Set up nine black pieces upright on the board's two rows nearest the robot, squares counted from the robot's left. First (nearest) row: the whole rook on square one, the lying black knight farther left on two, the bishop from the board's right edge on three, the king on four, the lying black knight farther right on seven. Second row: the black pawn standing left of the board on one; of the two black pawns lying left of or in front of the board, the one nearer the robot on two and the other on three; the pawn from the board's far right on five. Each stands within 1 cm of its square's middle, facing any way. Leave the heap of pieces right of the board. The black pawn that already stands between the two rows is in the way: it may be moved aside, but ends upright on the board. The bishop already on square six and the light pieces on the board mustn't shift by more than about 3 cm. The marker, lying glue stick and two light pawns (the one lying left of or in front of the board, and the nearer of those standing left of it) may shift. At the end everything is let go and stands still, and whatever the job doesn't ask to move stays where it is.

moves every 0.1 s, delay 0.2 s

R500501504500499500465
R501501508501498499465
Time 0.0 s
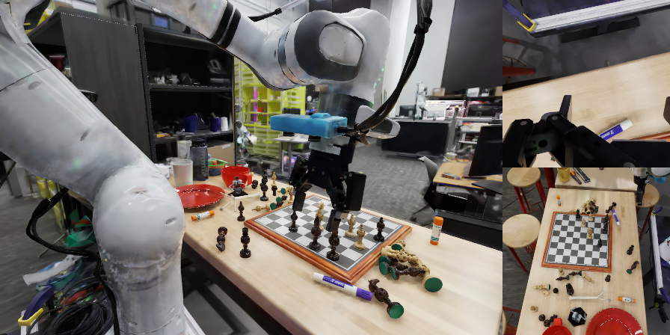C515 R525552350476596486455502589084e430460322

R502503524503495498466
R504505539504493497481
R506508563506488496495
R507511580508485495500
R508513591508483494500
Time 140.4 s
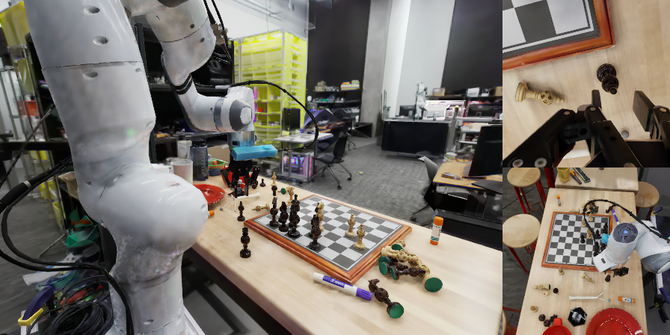C515 R491576447500600499410499456033e454455350

R500503500501500500515
R500506500501500500515
R500516500501500500515
R500526500
R500533500
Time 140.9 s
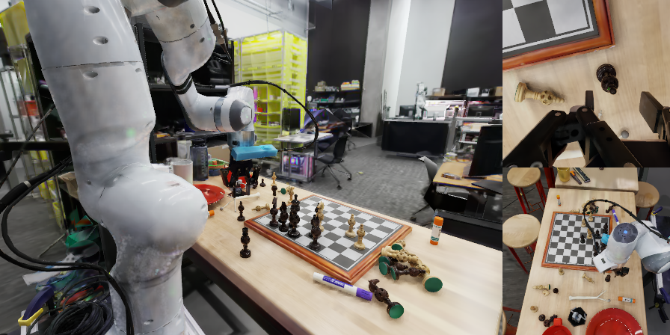C515 R491576447500600499410499456047e454455350

R500537501
R500533503
R500528503
R500521504
R501516503
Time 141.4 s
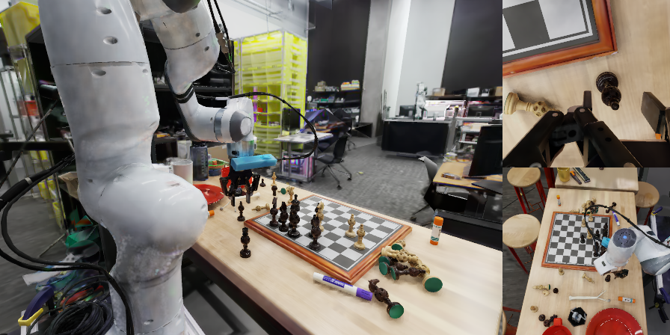C515 R490584446500600499410500456048e456455353

R501512503
R501510502
R501509502
R501509502
R501509502
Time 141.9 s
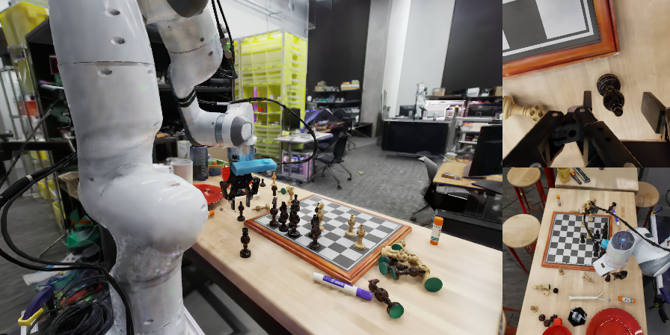C515 R490587447500600499410499456048e458456355

R501509502
R501508501
R500506501
R501503500
hold
R501498500
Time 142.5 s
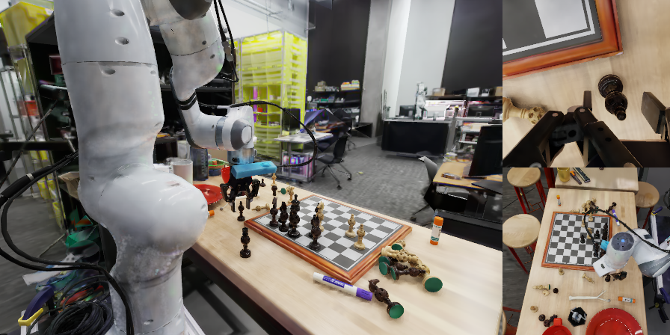C515 R490589447500600500410500456048e459456356

R501498500
R501498500
R501498500
R501498500
R500498500
R500498500
R500498500
R500498500
R500498500
R500498500
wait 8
R500500498499500500460
R500500498499500500460
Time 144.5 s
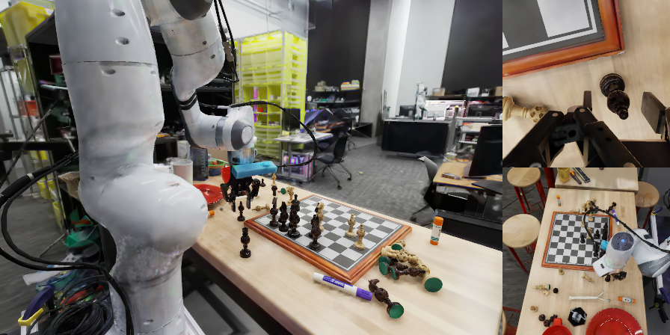C515 R491589447500600501410500456048e459456356

R500499499499500500460
R500499500500500500467
R500499500500500500479
R500499500500500500479
R500495500500500500479
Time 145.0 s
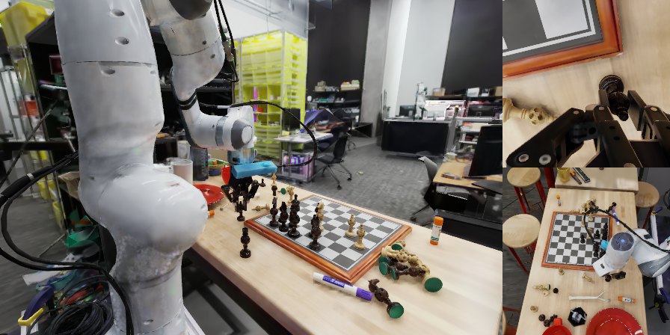C515 R491589447500600500410500456021e459456356

R500492500
R504478500
R509466500500501500490
R528456496501504500490
R545450493501507501490
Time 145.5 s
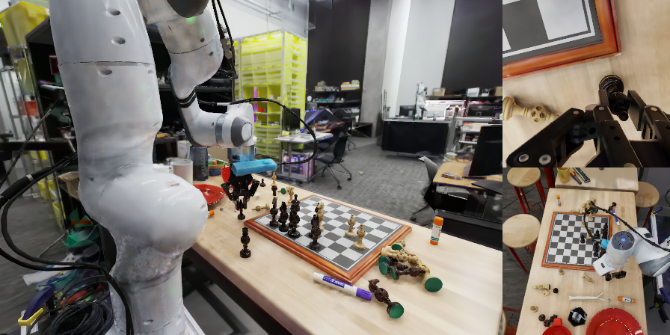C515 R491586446500600499410500456021e458455354

R562465489502509501490
R571481488502510502490
R559505491502507502490
R544522495501504503490
R524529503
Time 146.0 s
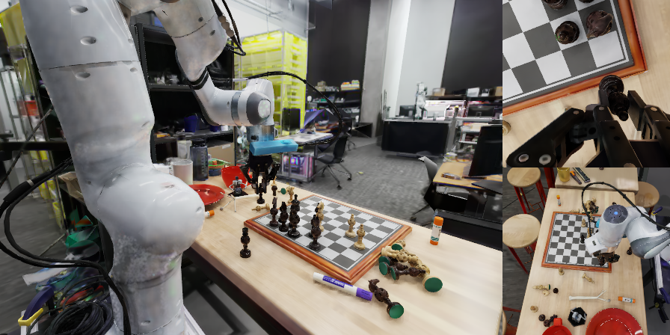C515 R510571442502600500405502468021e455454349

R513529509
R507522511
R506514510
R505509509
R505506509
